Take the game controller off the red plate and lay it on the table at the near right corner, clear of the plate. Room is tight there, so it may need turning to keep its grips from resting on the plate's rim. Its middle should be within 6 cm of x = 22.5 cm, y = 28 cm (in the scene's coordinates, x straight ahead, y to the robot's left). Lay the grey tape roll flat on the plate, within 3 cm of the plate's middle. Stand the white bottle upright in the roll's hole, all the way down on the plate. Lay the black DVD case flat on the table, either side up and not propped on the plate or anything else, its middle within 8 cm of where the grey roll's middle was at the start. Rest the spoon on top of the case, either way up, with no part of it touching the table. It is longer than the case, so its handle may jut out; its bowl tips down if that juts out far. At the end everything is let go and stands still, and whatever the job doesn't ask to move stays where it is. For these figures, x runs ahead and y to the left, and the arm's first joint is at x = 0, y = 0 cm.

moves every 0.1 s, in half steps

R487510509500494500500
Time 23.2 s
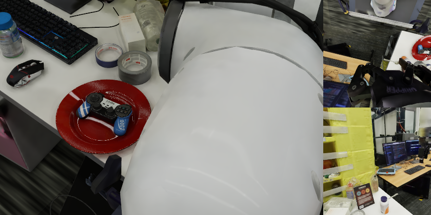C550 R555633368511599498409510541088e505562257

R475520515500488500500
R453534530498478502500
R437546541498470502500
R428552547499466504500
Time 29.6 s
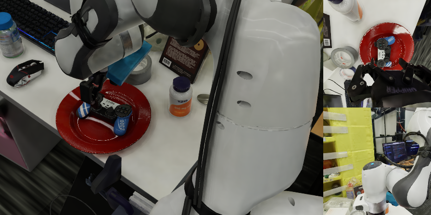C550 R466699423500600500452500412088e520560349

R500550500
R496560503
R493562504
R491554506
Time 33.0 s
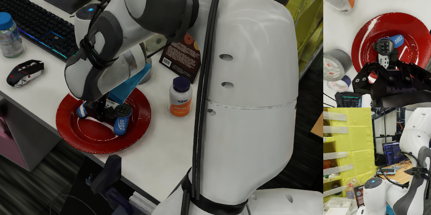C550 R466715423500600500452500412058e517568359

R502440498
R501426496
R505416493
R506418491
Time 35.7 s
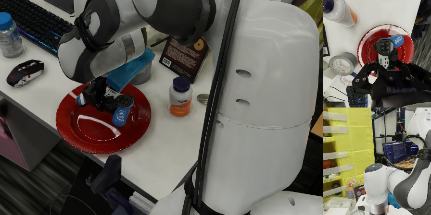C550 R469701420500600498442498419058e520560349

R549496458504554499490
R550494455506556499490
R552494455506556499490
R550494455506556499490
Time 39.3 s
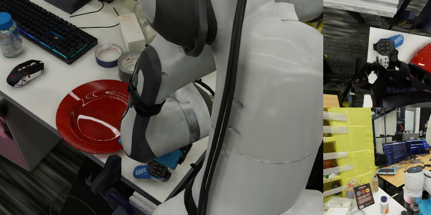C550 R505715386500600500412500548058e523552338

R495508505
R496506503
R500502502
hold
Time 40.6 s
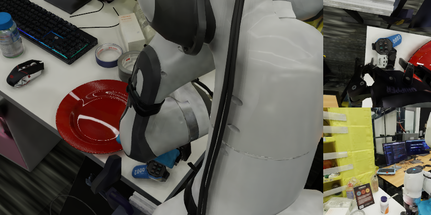C550 R503714388499600501412499548088e523552337

R505376503
R507352525
R506344548499494496500
R503376565500494498500
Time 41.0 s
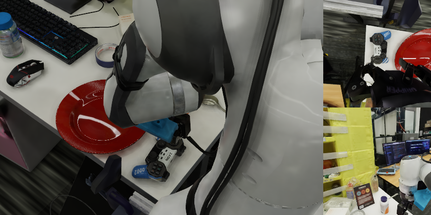C550 R502696394500600501413499548088e524546321

R497416574498494498500
R493452577496494501500
R495480554492494502500
R494496560492494502500
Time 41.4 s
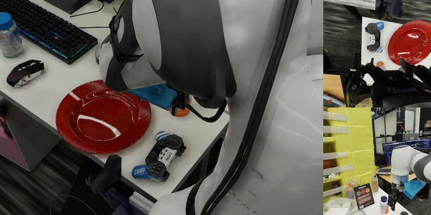C550 R501687406500600503412499548088e524546318

R491504569492494500500
R488504584492494500500
R490506569492496500500
R488506574492498502500
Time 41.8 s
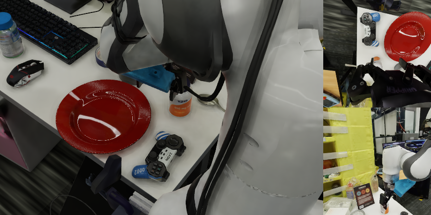C550 R500686417500600503411499545088e525548327

R487506578492498502500
R487502588494498499500
R490502571494498499500
R488504574494498499500
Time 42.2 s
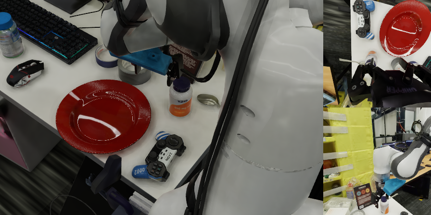C550 R498686428500600503410499544088e525551335

R487504578494498499500
R485502589494498499500
R486502572494498501500
R484504575492498502500
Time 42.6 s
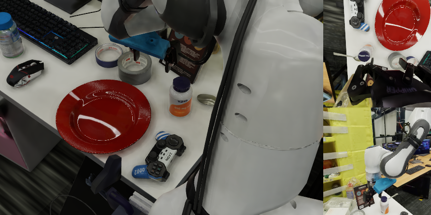C550 R497685440500600503410499544088e526555344

R483506579492496500500
R481506589494496499500
R482506573494496499500
R484526562494496501500
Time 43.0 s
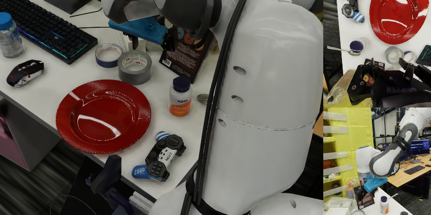C550 R496686451500600503410499543088e526561352

R486540550494496499500
R486546544494496499500
R487544537494496499500
R486536533494496501500
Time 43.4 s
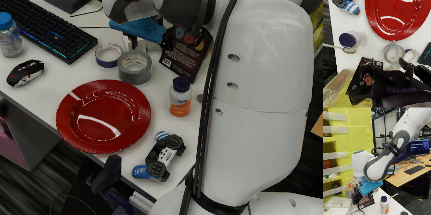C550 R495692458500600502409499542088e526567358

R489524525496496501500
R491518516
R493516507
R493516504
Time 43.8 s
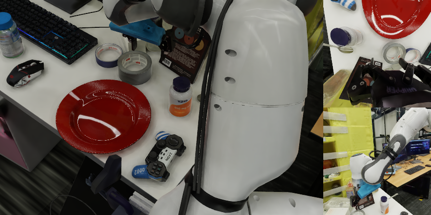C550 R495696460500600501409499542088e525570362

R492518502
R493518504
R493518504
R493512506
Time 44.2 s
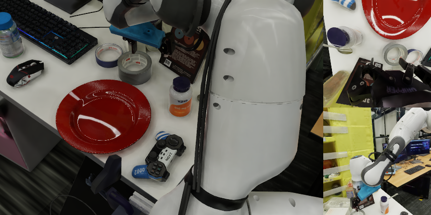C550 R495698460500600500409500542088e525571363

R493508506
R493502506
R493500504
R493500504
R493500504
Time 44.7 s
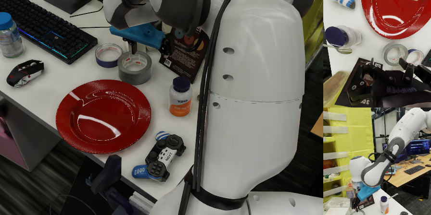C550 R494699460500600500409500542088e525572363

R493500504
R496500503
hold
hold
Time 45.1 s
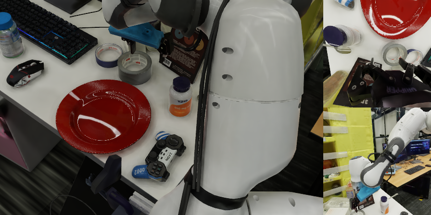C550 R494699461500600501409500541088e525572364

hold
hold
hold
hold
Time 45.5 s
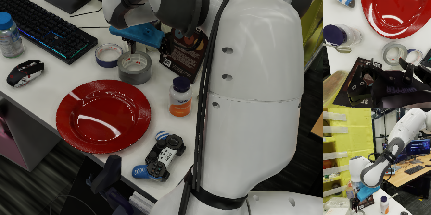C550 R494699461500600501409500540088e525572364

R498512498498500500460
R498524502498500500460
R498540502498500500461
R499548504500500500471
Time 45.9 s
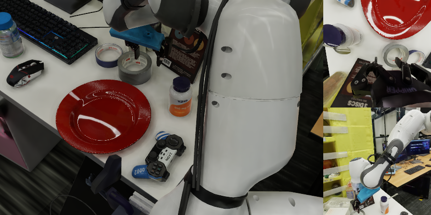C550 R494702461500600499409500540062e525574365

R497550507500500500480
R497544507502500500489
R498534509
R500524508
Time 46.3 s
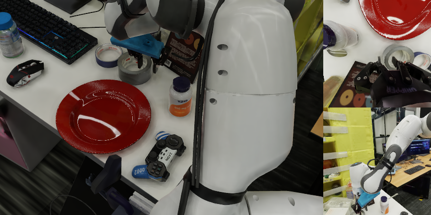C550 R494709460500600499409500541046e524577368

R500518508
R501516506
R501518506
R501520506
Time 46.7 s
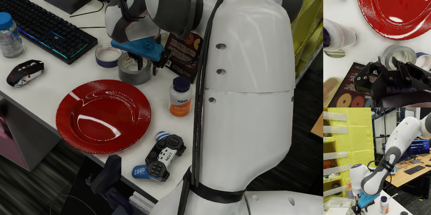C550 R494711461499600499409500541046e524579369

R501516506
R501510506
R501506506
R501502506
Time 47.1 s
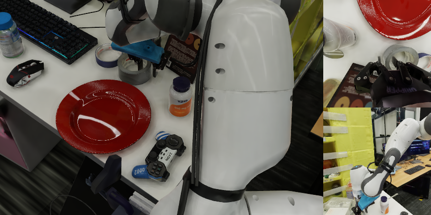C550 R494713461500600499408500540046e524580369

R501500504
hold
hold
hold
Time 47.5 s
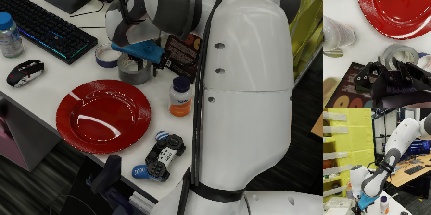C550 R494713461500600500408500540046e524580369

hold
R500502500500502500460
R500502500500500500460
R500502500500500500460
